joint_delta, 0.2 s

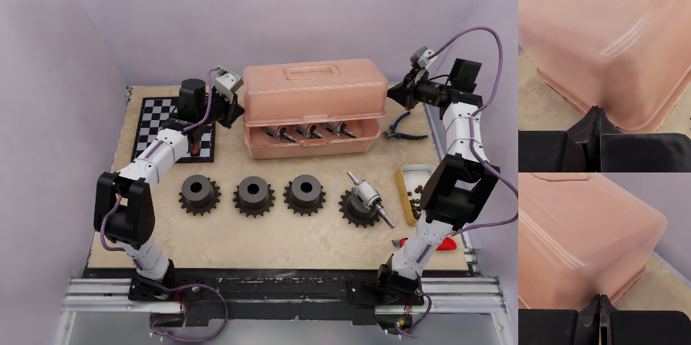R joints -18 112 101 -27 -60 -39, 516 -332 236, 64 70 -32, 75 -66 6, 0. L joints -16 99 76 0 27 10, 470 97 213, 66 -66 -36, -71 -71 2, 0. Camera -145 12 977, 47 3 -88, 2 -100 -3

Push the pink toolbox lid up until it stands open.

R464552574414486466501 L552486497492536522500
